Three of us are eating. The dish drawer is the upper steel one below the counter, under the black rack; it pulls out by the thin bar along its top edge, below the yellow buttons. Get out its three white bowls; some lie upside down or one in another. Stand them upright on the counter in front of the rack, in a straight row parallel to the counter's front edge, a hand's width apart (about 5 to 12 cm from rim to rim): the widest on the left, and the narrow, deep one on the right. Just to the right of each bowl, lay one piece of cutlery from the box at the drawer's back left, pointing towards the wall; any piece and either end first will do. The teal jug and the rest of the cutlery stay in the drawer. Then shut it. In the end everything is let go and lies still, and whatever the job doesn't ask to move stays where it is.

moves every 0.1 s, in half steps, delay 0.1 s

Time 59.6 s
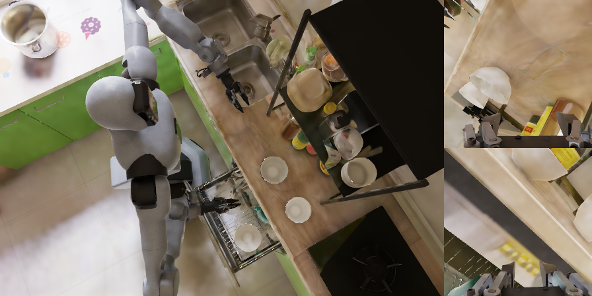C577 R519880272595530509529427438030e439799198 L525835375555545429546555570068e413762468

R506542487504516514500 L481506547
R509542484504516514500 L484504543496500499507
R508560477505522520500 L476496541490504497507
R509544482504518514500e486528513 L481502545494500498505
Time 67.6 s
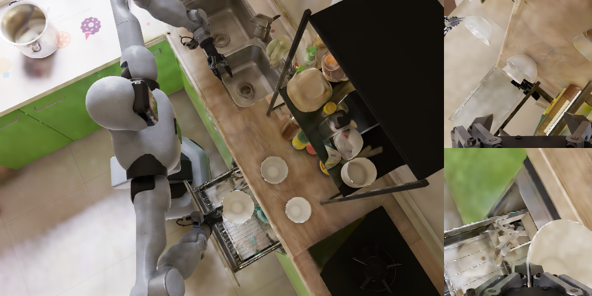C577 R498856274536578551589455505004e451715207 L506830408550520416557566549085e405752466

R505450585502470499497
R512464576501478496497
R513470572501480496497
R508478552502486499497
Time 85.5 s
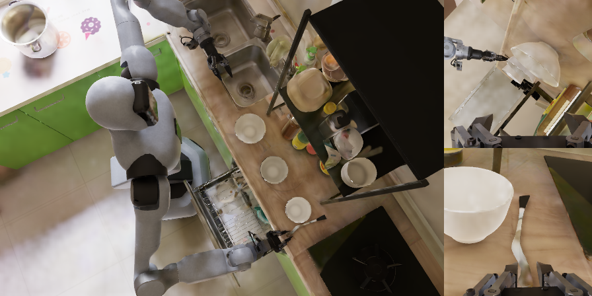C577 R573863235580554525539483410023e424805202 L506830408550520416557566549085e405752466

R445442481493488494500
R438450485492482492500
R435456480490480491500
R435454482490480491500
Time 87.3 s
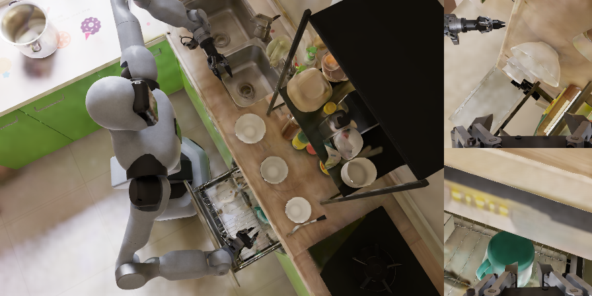C577 R538897246559569542570483430023e408815213 L506830408550520416557566549085e405752466

R410660666501460527500e540578559
R420624654500462523500e541566553
R439584620500470516500e534548543
R464546575502482509500e522528525
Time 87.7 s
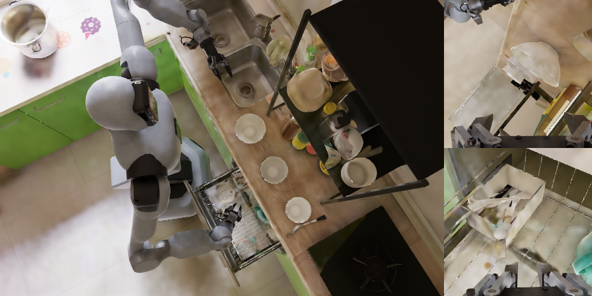C577 R518930281530579554589498454023e415830224 L506830408550520416557566549085e405752466

R488518530501492502500e512510510
R498506506
hold
hold
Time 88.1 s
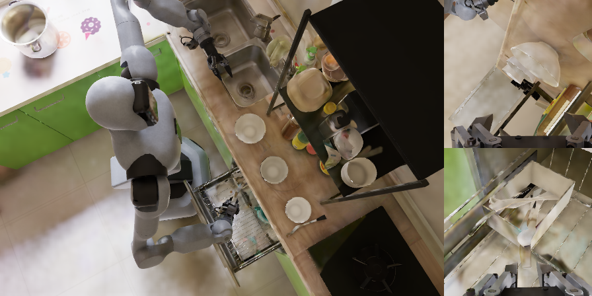C577 R517932284527579555590499457023e418833227 L506830408550520416557566549085e405752466

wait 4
R504510509
R506520516
R506520516
R505516512
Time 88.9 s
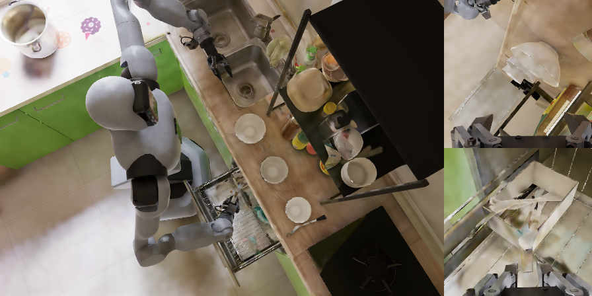C577 R517935287527579556591499457023e419834228 L506830408550520416557566549085e405752466

R506514510
R504512507
R505508505
R505508505
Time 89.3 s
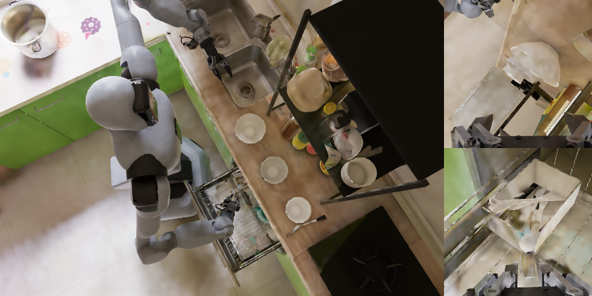C577 R518937289527579555591499457023e420835230 L506830408550520416557566549085e405752466

R505508505
R503508505
R503506505
R501504502500502500476
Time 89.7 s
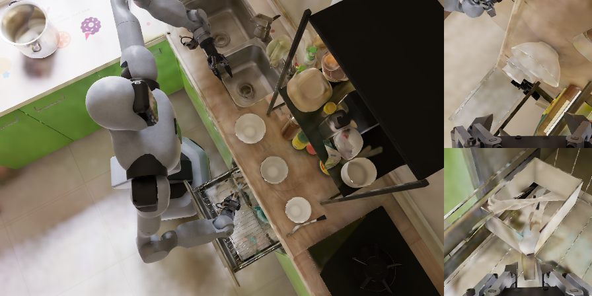C577 R519939290527579555590499457023e421836231 L506830408550520416557566549085e405752466

R502500501500502500476
R501500498500500500487
R501500498500500500493
R501500498500500500493
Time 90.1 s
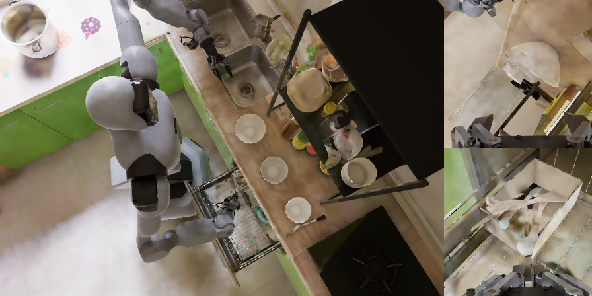C577 R519939290527579555590499457008e421837231 L506830408550520416557566549085e405752466

R501500498500500500493
hold
hold
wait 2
R483476466
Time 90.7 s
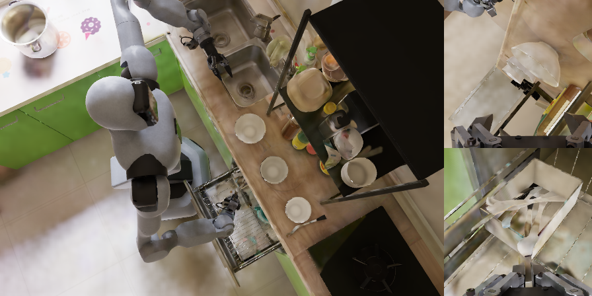C577 R519939290527579556590499457008e420835230 L506830408550520416557566549085e405752466

R465452432
R460440414
R460438420
R461434423
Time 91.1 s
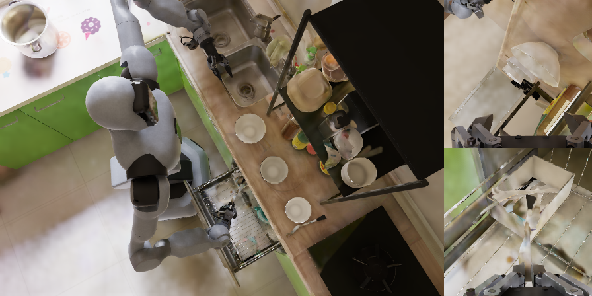C577 R512928275527579556590500457008e413826221 L506830408550520416557566549085e405752466

R463432423
R465428424
R467428424
R481458455
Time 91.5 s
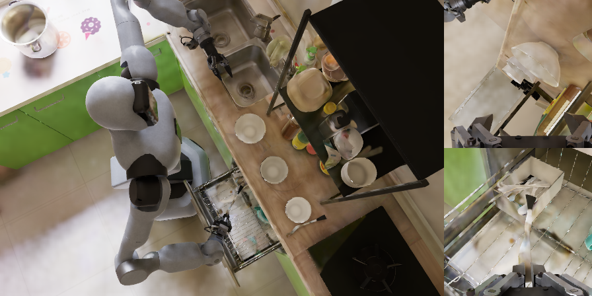C577 R504913259527578556590500457008e406815214 L506830408550520416557566549085e405752466

R493488488
R497498503
hold
hold
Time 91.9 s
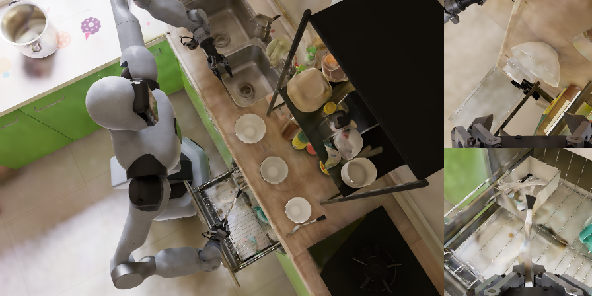C577 R504912258527579555590499457008e400808212 L506830408550520416557566549085e405752466

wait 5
R486454490501508496493
R475408478503518490493
R468390474503520488493
R468388474503520488493
R468388472504520487493
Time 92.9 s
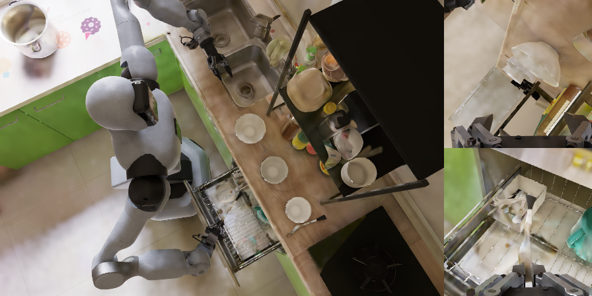C577 R498891253540574553583494445008e385799217 L506830408550520416557566549085e405752466

R468390472504520487493
R472388474501522488493
R477386477502522486493
R498386491504526485493
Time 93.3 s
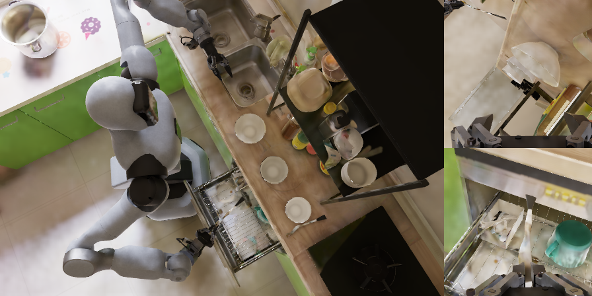C577 R492867248555568548573489432008e368789230 L506830408550520416557566549085e405752466

R518388501505528483493
R540420520504522485493
R553458527503516490493
R561468536503514490493
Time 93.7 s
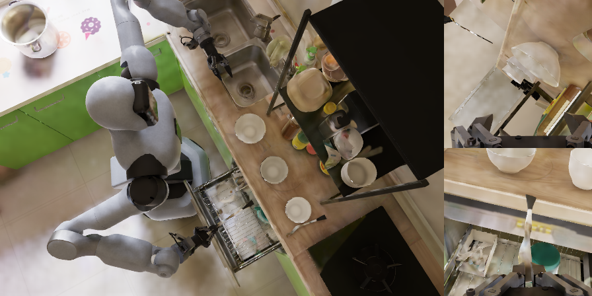C577 R498851249569561539559485421008e361788241 L506830408550520416557566549085e405752466

R541478526502510492493
R541492530502506494493e514520487
R555504532502508494493e526534474
R562502544504506495493
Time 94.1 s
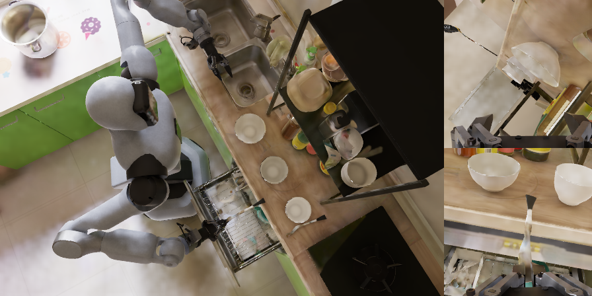C577 R508849255574557534552483416008e363794240 L506830408550520416557566549085e405752466

R545500533503504497493
R545502531501502496493
R555512534501506496493
R563512543504506495493
